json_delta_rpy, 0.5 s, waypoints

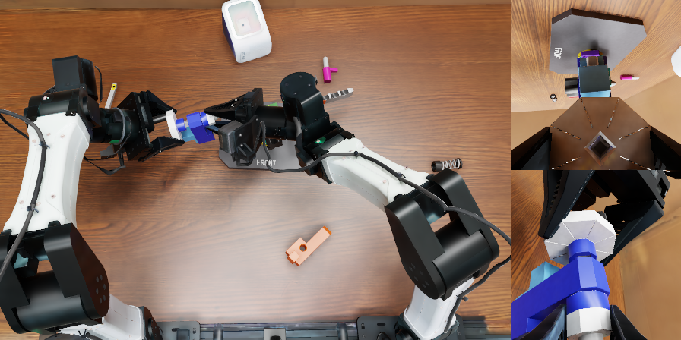R 388 115 173, 23 94 -24, 61 6 79, 27. L 373 186 169, 25 -71 -66, 96 24 10, 57. Camera 49 44 896, 31 -1 -95, -2 -100 0

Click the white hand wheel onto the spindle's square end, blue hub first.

{"right": {"position": {"x": -27.2, "y": 17.6, "z": 1.8}, "rotation": {"roll": 1.0, "pitch": 1.0, "yaw": 6.2}, "grip": 0.00}, "left": {"position": {"x": -0.4, "y": -22.0, "z": 9.9}, "rotation": {"roll": -4.6, "pitch": -0.7, "yaw": -2.7}, "grip": 0.16}}
